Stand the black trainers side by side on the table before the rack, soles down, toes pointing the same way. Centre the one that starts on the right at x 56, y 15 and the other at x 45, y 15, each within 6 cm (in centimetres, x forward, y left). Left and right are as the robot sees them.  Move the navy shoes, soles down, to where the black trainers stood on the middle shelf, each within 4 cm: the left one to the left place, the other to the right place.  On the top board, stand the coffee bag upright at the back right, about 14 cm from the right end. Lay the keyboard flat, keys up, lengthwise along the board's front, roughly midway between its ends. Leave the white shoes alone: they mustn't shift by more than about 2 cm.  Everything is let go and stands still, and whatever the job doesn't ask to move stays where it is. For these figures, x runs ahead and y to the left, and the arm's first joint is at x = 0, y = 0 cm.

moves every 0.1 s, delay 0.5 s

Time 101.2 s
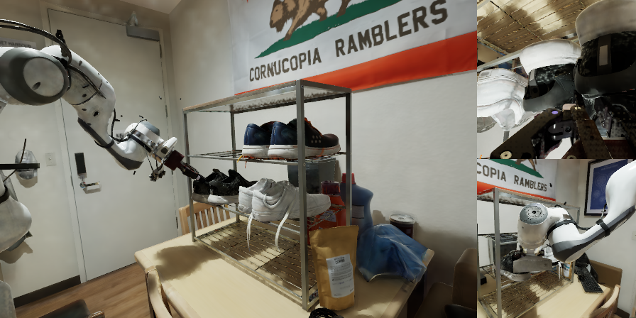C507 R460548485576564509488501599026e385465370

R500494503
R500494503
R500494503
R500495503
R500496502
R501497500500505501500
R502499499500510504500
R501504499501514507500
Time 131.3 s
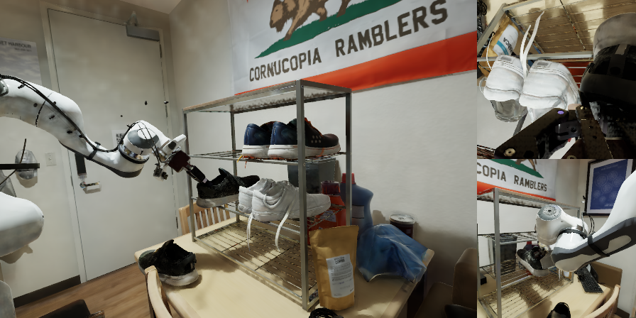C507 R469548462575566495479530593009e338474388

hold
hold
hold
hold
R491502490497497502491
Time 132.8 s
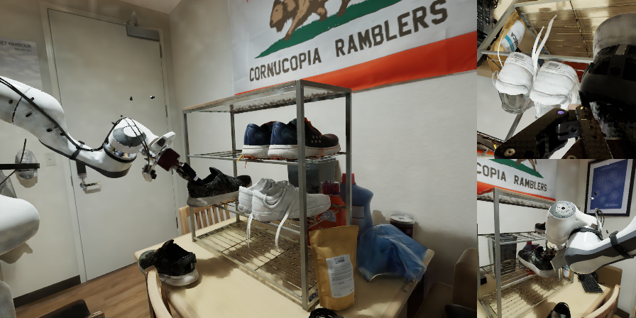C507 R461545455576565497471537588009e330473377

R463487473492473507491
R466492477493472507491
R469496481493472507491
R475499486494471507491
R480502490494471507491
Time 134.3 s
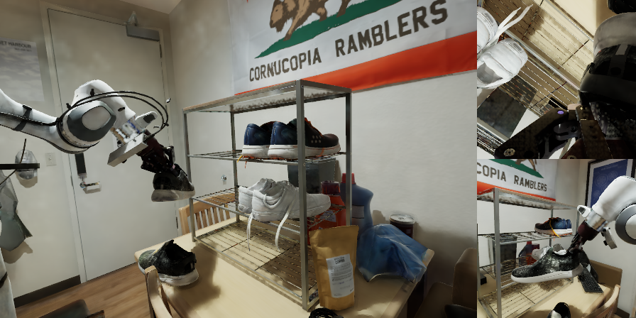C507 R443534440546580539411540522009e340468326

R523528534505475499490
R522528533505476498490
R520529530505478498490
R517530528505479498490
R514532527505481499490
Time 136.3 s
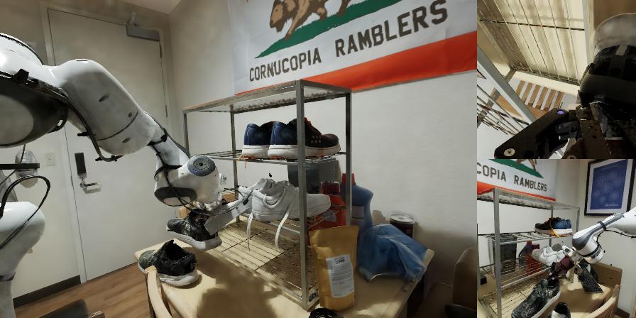C507 R470583458497571571419539457009e414478334

R492519515503496499490
R492516514502496499490
R491511514502496499490
R491509513502496498490
R492508512502496498490
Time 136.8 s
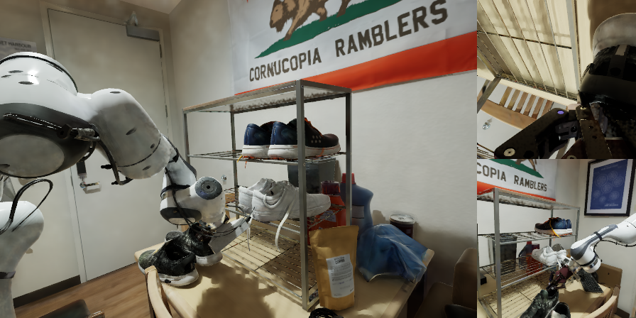C507 R469597458493570571420539454009e424487334

R492509512501496498490
R491511511501496498490
R491511511501496498490
R491508512502495498490
R491505512502495498490
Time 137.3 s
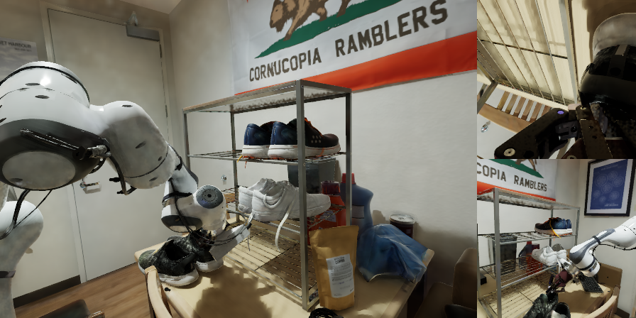C507 R469602459493570571420539454009e428491334

R491502512502496498490
R491501513502496498490
R491501513502496499490
R490501513502496499490
R491501511501497499490
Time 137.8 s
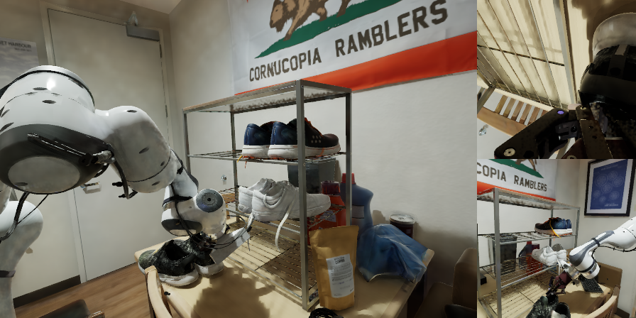C507 R469605458493571571421539453009e429492335

R494501508
R498500504
hold
R502500498
R502500497
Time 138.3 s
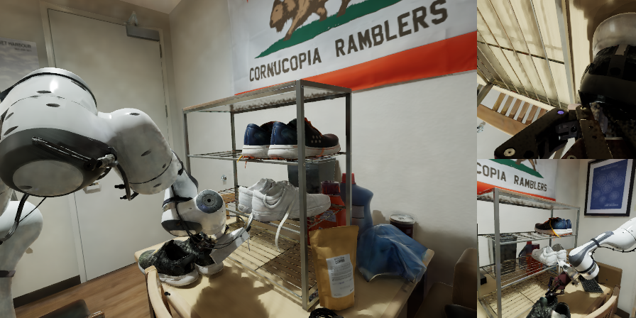C507 R468605460492570571423541451009e430493336

R500500498
hold
hold
hold
hold
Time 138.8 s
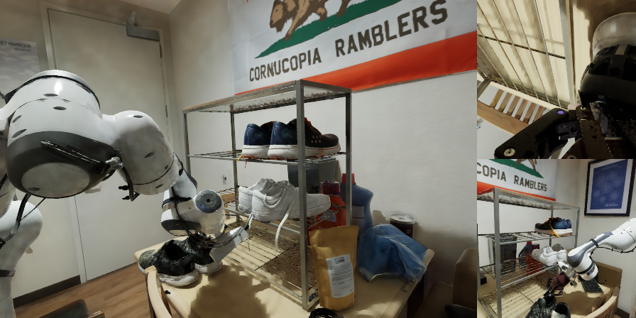C507 R467606462492570571423541451009e430494336

hold
hold
R499499499500500500532
R499499499500499500532
R499499499500499500531
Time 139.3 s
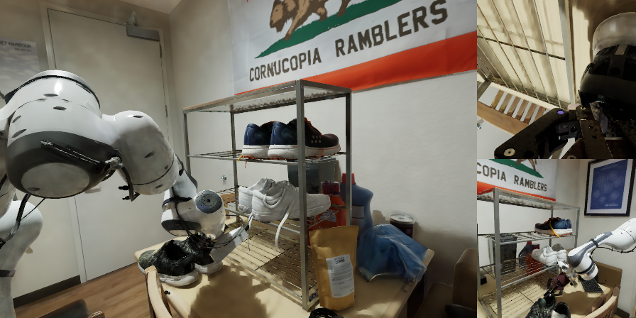C507 R467606462492570571423541451009e430494336

R498502497500499500522
R497504496499499501514
R496506495499499501505
R495507495
R495507495
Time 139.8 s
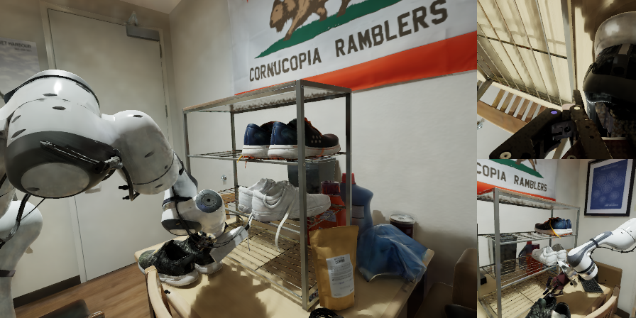C507 R468604462492569572423542452028e430494336

R495507495
R495506496
R495506496
R496506496
R496506496
R494496488
R492485480498499500500
R487475468496499500500
R485466459495499499500
R485452461495505500500
R485443466495511501500
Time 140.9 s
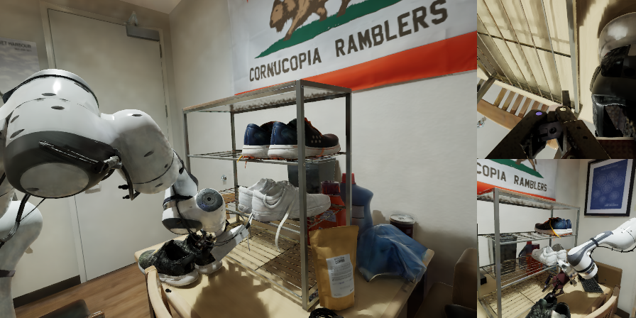C507 R468604462492569572423542452041e429493334

R492435474497518503500
R498432479499523504500
R507433481500526506500
R513435481502527506500
R518437481503528507500
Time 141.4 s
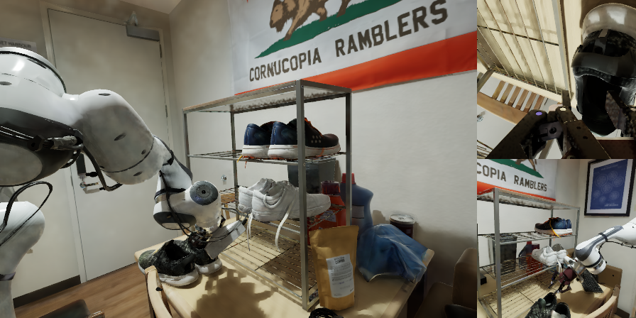C507 R465594452492569572422541452041e420486327

R520438482504529507500
R521438483505530507500
R521438484506530507500
R521439484506530507500
R521439485506529507500
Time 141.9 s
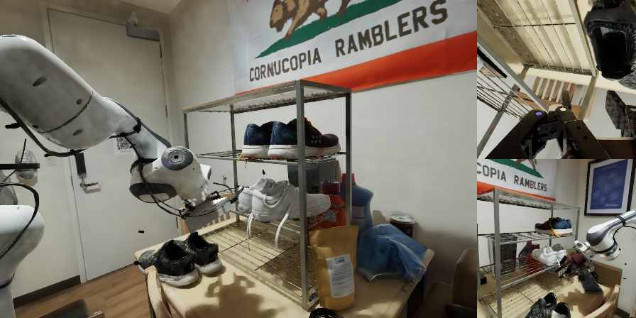C507 R466566444508566574409536478041e397473318

R521438485507529506505
R522436486507530506505
R523434487508530506509
R524432488508530506506
R525431489508529505511
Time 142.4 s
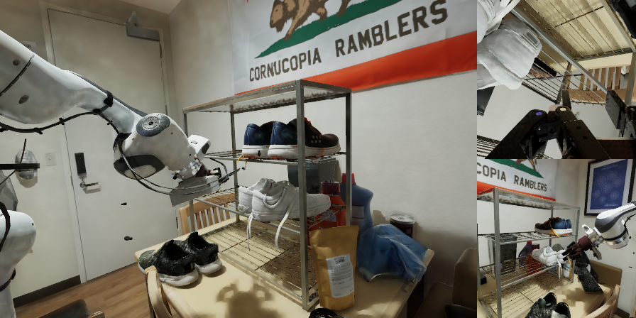C507 R472545438525562574405529508041e380469316

R524432490508528505507
R524432492508528505514
R523432494508528505510
R524432496508527505516
R525433498508527505510
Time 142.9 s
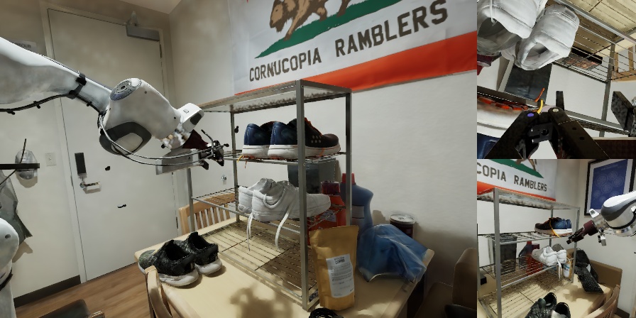C507 R479522431546557568412519543054e361465321

R523452501507523505515
R521470503505519506508
R518486504503516506506
R517493504503515506500
R514494506502511505500
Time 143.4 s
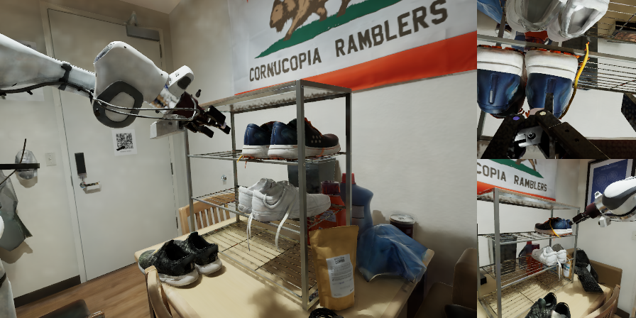C507 R486495425566553554433509574079e346464334

R509493507502507503500
R506492508501504502500
R504492508501503501500
R503493508
R503493508
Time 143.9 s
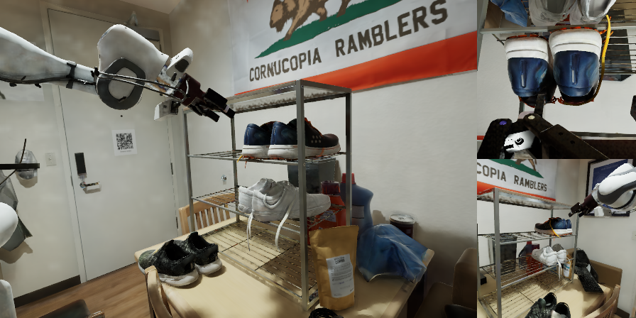C507 R491490423572555542448502586086e342463344

R502494508
R502496505
R502498503
hold
hold
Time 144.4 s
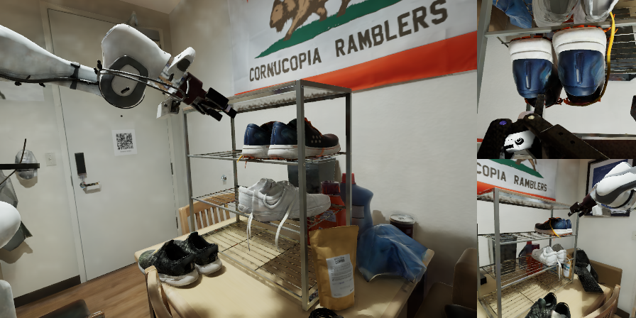C507 R492489424572556540451501587086e343463346

hold
hold
hold
hold
hold
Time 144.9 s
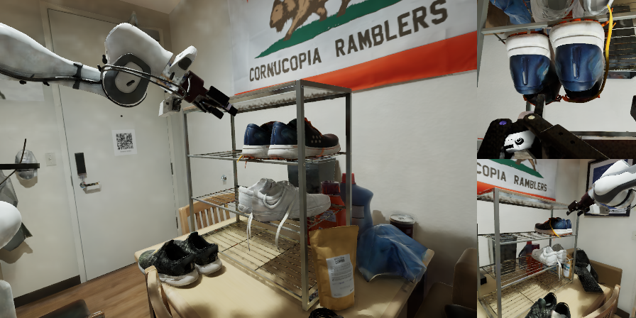C507 R493488425573556540452500588086e345462348

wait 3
R505513504501500499500
R512525508502500497500
R518535512502500496500
R527538518504500495500
R533535523505499494500
R530525522505499494500
R533518523504499495500
R535511524503499496500
R535504523502499496500
R535501520502500496500
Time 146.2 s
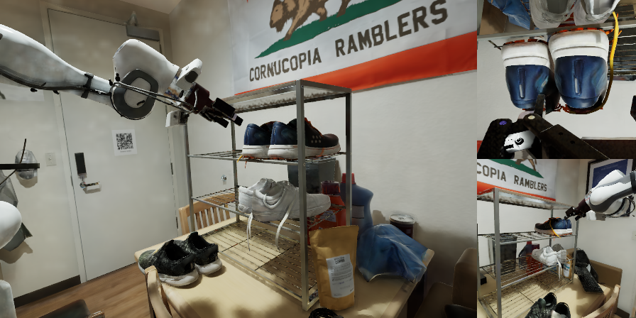C507 R499497429574553541452500588086e351461350

R529500515502500497500
R523499511502501497500
R515497508501500497500
R510496505501500497500
R506496504502500498460
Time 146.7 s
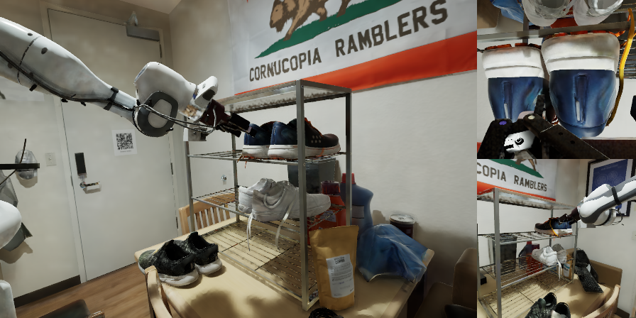C507 R508503435576550543451500587086e362460354

R505496503502500498460
R504497502502500498460
R504498502502500498460
R504498502502500498460
R503499502501500499460
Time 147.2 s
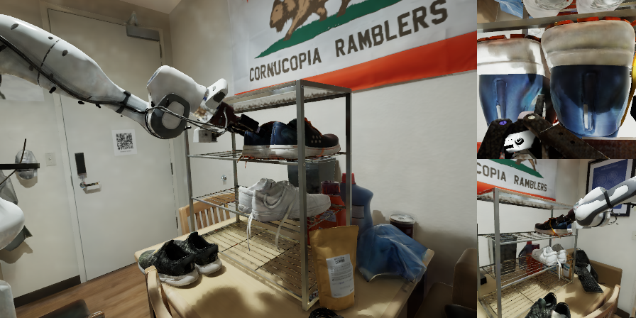C507 R514504438576549542451501587083e369460357

R502499501
hold
hold
hold
R499494499
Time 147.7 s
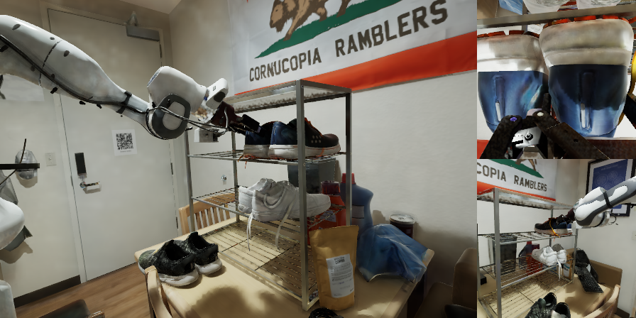C507 R514503438577548543451501587075e369460357

R497490498
R487490493
R478491489
R467493483
R457495477
R449497473
R445499470
R454503474
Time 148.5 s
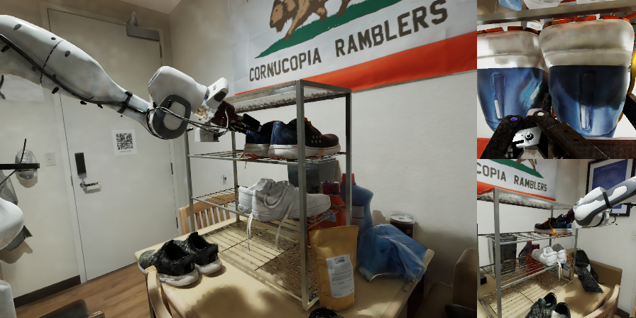C507 R514502439577547543451499587074e368460357

R465506479
R476508484
R483509488
R487508490497500501516
R488507491497499500516
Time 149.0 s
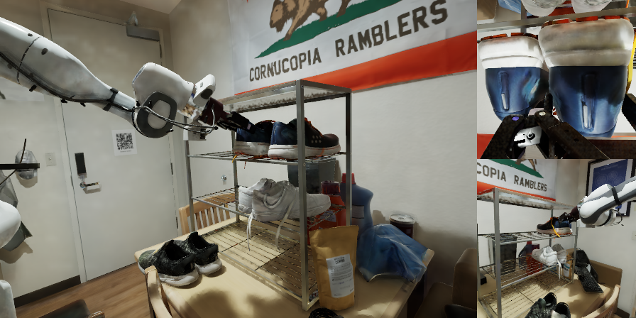C507 R504500434577546544452498587072e360460353

R488507491497499500516
R488507491497499500510
R488506491
R489505492
R491503494
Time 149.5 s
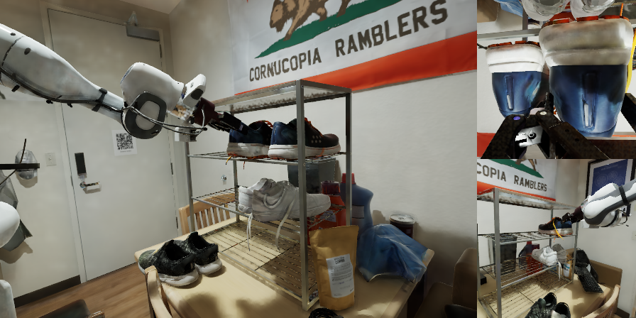C507 R501500433578546544452499588077e355460351

R494502497
R498501499
hold
R502501501
R503501502
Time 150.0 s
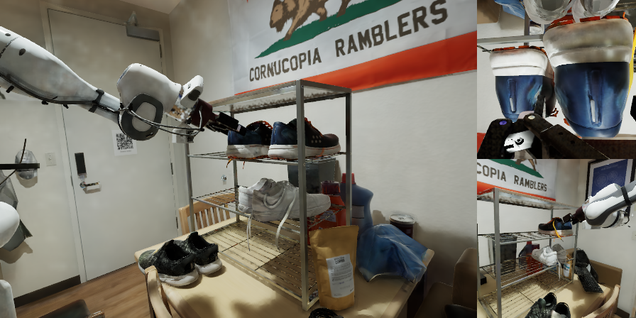C507 R499501431578546543451501587086e353460350

R498483499
R494465496499500500500
R491447494497500499495
R489435493495500498495
R491440492488500500484
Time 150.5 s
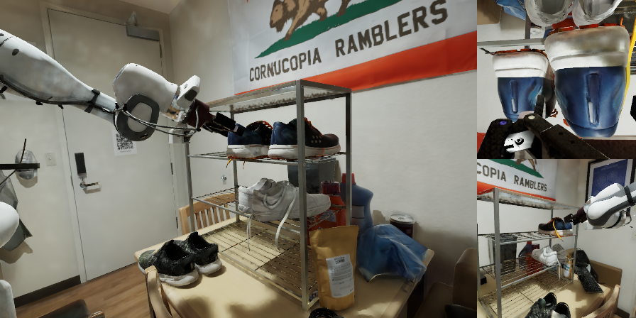C507 R497502430577547543451501587086e351461349

R494451493483501502489
R498471493479502505475
R501486492478502507484
R505498493482503507472
R508503493487503505481
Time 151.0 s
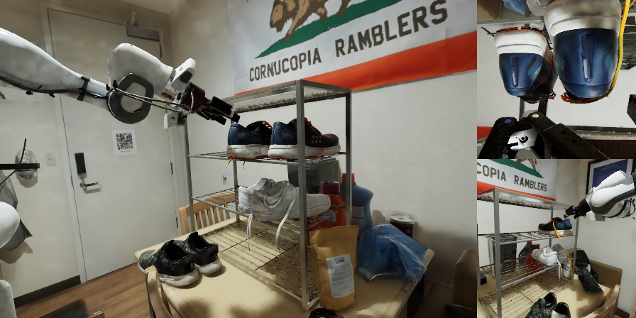C507 R493487429576549543449504586081e346462348

R510506495491503504490
R510507496492503503500
R510507496492503503500
R509506496492503502500
R509502497494503501500
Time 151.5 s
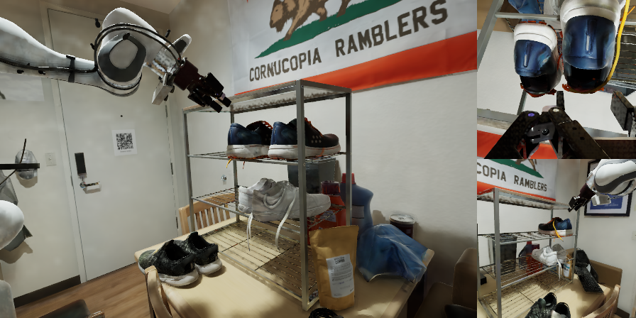C507 R489481426572562531448519583047e341463350

R510500499496503500500
R511498500498503499500
R511497500498503499500
R511497500498503499500
R511497500498502499500
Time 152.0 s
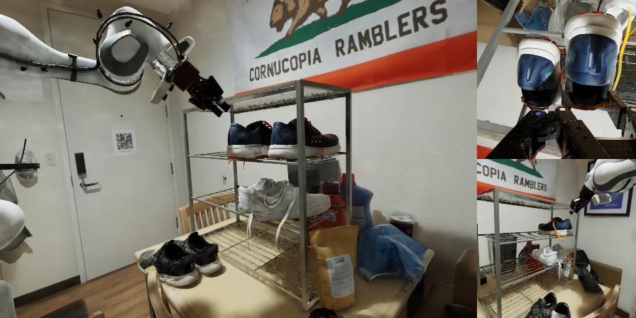C507 R488484424568569525447523582042e342463351

R510497501
R507498501
R504499501
hold
hold
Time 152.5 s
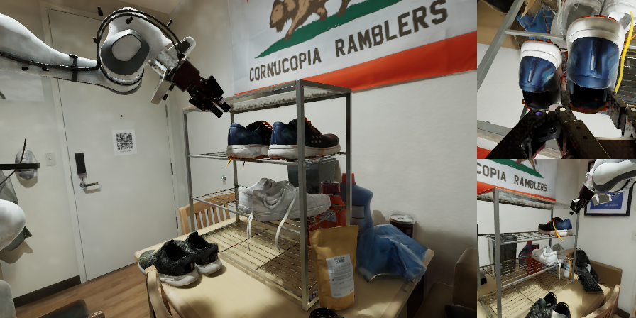C507 R489484424568569523447525581042e343463351

R497500500
R497500499
R498500499
R498500499
R498500499
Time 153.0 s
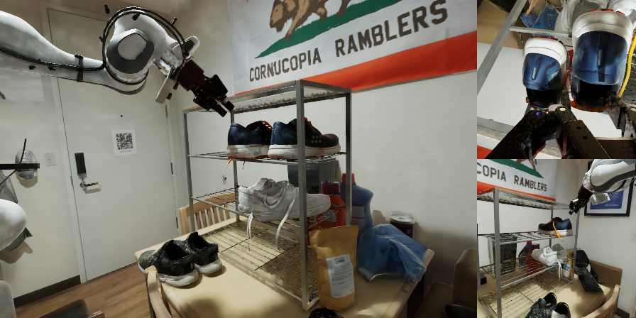C507 R491484424569569522448526582042e345462353

R498500499
R498500499
R498501499
R498501499
R499502499
R499502499
R499502499
R511509506500500498500
R523516512500499495500
R530518516500499494500
R539522521500498493500
R544522522500498493500
R542518521501498493500
R539517520501498494500
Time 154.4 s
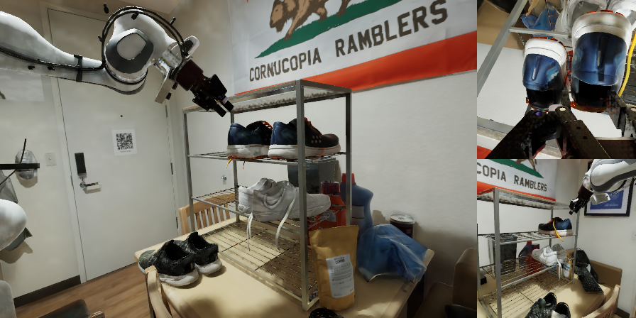C507 R491484424569569521449526582042e345462353

R535522520501498497500
R532525521
R530527520
R525523517
R523516513502498500500
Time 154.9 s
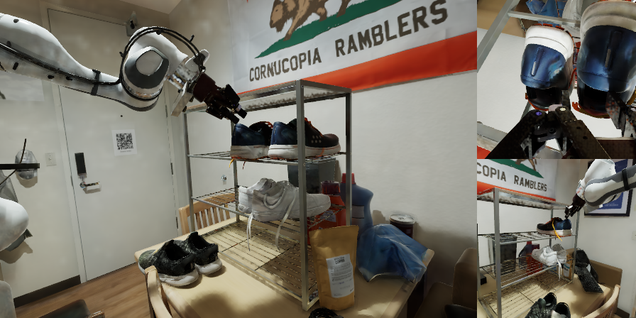C507 R502490428575563521450532581042e353461356

R518513512
R516511512
R515510511
R514510511501499499500
R515510511
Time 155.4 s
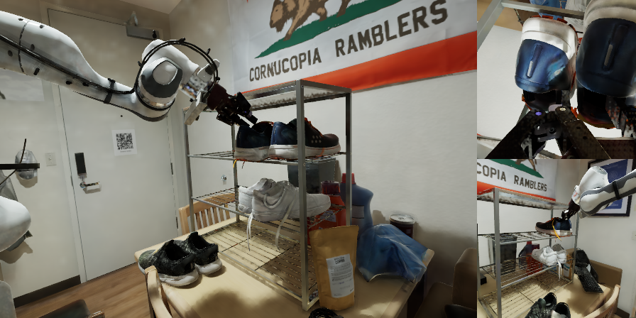C507 R510495432576561522450533580042e361460358

R517510511501499498500
R515509510501499499460
R513508508501499499460
R511508506501499500461
R510505505501499500471
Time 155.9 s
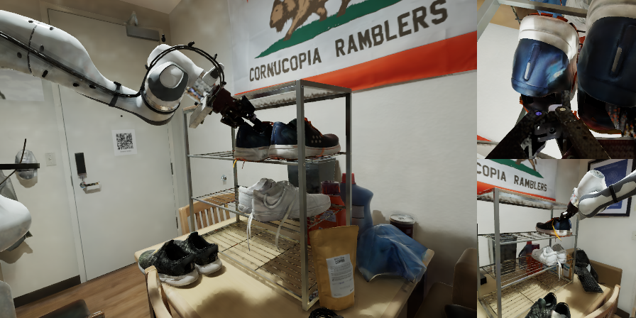C507 R513497433577560522451534580042e364460359

R509503504501499499480
R508503504501499500489
R508501504
R507501503
R505501502
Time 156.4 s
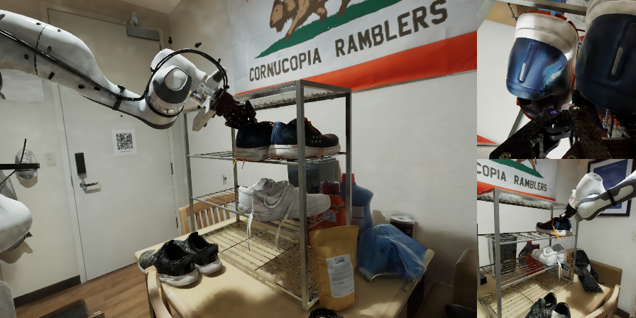C507 R514498434577560522451535580011e366460359

R503501501
hold
hold
R498501499
R498500499
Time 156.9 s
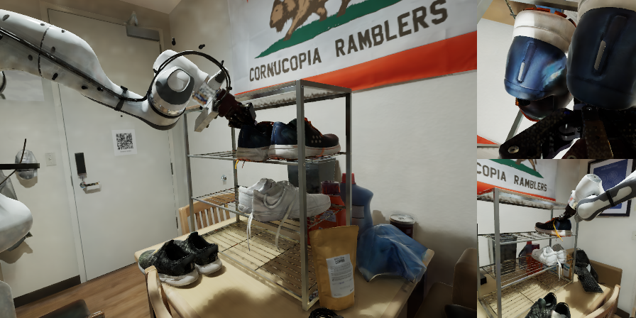C507 R516499435577559522451534580000e368460359

R498500499
R498500499
R498500499
R498500499
R498500499
R498500499
R498500499
R498500499
R498500499
R498500499
R498500499
R498500499
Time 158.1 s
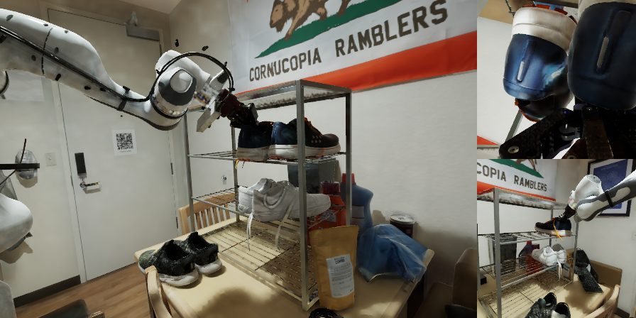C507 R517499435577559523450534580000e369460359

R498500499
R489490497500500499500
R480480494501500499500
R469473490503500499514
R462468487506500500511
R455475481510499501531
R454484478513498503522
R463493480512498503519
R467489479515497502537
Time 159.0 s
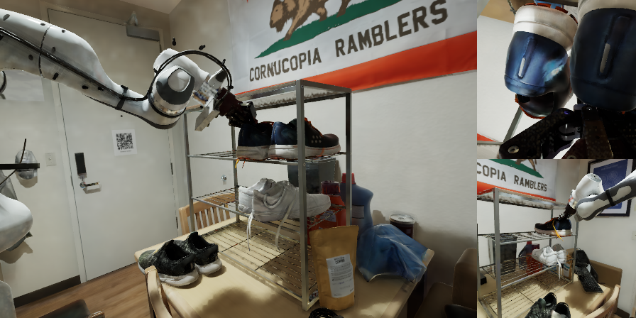C507 R515497435577559524450534579002e366460359

R469483479520496500529
R476486482518496501540
R483492485514497502540
R489498490510498503537
R493501494508498504528
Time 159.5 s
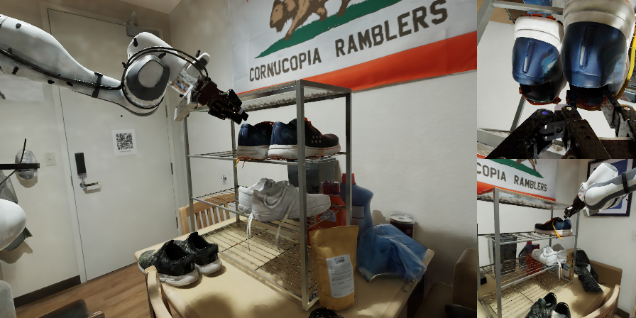C507 R501490430575558531448524582033e352461353

R495502496506498505519
R496502495506498505511
R497500497505499504500
R498498498504499502500
R499497500
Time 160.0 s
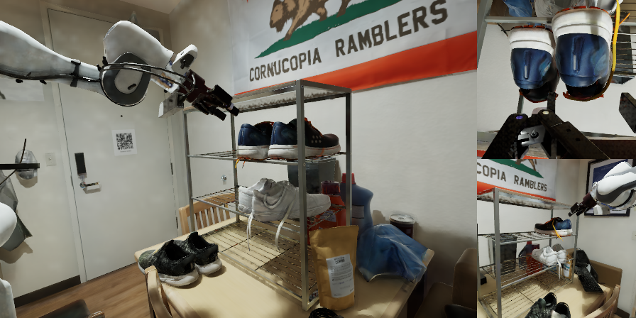C507 R494488423571555543444508582072e345462343

R499496501
R500496500
R500496500
R501496500
R501497500
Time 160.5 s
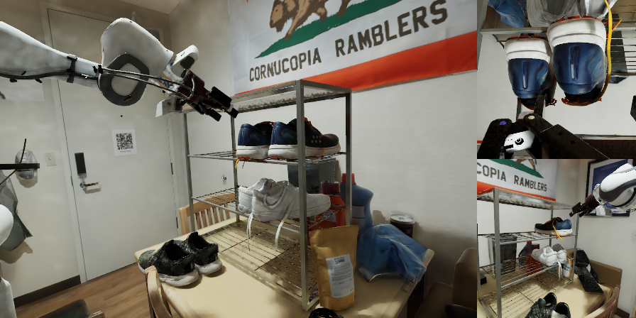C507 R492490422568556547443502582087e345463340

R501498500
R501498501
hold
hold
hold
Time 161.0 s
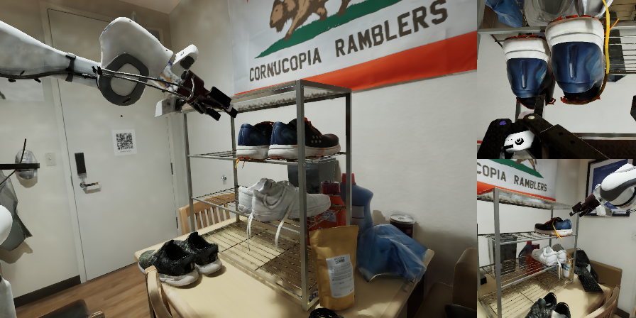C507 R492489422568556548442500582087e345463339

hold
hold
hold
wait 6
R505515503501500499500
R510529506502499497500
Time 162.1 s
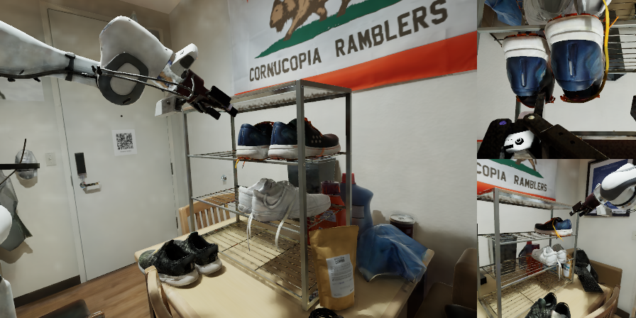C507 R492488422568556548442500582087e346463339

R512536507502499496500
R521537512503499495500
R529532517504500493500
R524521514503500494500
R526516516502500496500
R527511517
R527504517
R528502517
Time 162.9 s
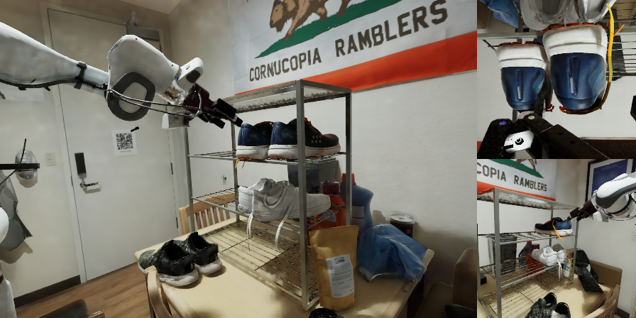C507 R496496425569552550441500581087e351462340

R523501513
R518500510501501497500
R512499506
R507499503
R505498500501501498460
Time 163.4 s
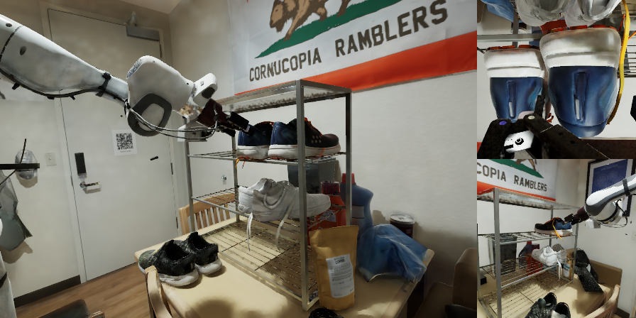C507 R504502431570549552441500580087e363460343

R503498499501501499460
R503498498501501499460
R503498499500500499460
R502498499500500499460
R502498499500500499460
